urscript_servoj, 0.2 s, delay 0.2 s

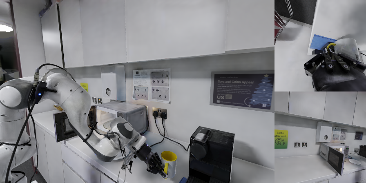R joints -69 15 19 -121 -93 158 105, 428 -534 92, 17 -73 -66, 96 27 -5, 10. Camera -101 -770 560, 80 58 -14, 58 -81 -2
servoj([-1.2007, 0.2582, 0.3274, -2.1155, -1.6238, 2.7554, 1.8239])
rq_move(225)

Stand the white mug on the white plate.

servoj([-1.0381, -0.0462, 0.4329, -2.4491, -1.4893, 2.5964, 1.9937])
rq_move(254)
